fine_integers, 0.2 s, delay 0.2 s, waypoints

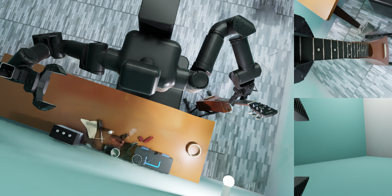R 215 -239 802, 6 88 47, 100 -4 -7, 108. L -55 581 160, 36 22 -91, -52 85 0, 48. Camera 283 76 1494, -17 -4 -99, -25 97 0
21462,-23946,80176,-9002,-7754,-14004,10780,-5452,58065,15953,-7313,26147,1647,4822

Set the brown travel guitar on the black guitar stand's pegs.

21434,-23918,80182,-9037,-7759,-13992,10780,-5301,57484,14353,-7240,26305,1503,548
